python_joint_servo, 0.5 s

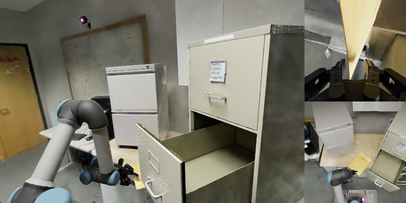R joints -167 -45 133 -178 -164 -12, 430 -6 16, 22 -93 -28, 26 -22 94, 40. Camera -190 -596 690, 80 55 -23, 55 -83 -8
arm.servo_j([-2.912, -0.783, 2.313, -3.099, -2.856, -0.206])
arm.gripper.move(0.040)

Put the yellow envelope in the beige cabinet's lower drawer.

arm.servo_j([-2.932, -0.757, 2.316, -3.187, -2.856, -0.269])
